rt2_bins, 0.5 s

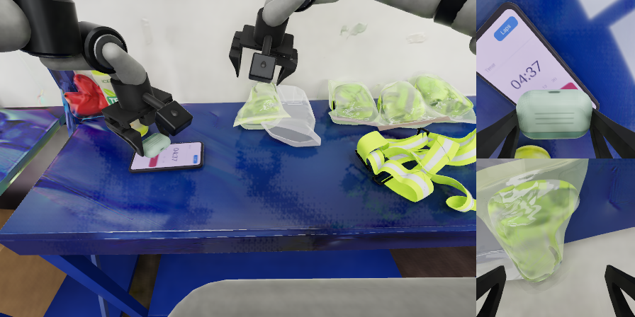R 575 22 112, 26 15 -95, 13 97 18, 89. L 418 240 55, -1 1 -100, -82 57 2, 60. Base. Camera 66 62 356, 71 2 -71, 0 -100 -3

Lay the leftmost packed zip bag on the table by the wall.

0 135 122 126 124 123 136 0 131 121 123 128 128 128 202 128 128 128
